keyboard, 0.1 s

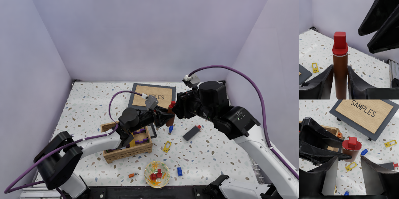R 127 534 390, -48 50 72, 86 11 50, 42. L 105 604 404, 89 -12 43, 40 -21 -89, 22. Camera 871, 2 78 62, 100 -2 0

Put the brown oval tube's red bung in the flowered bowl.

R> r1 x1 L> x22
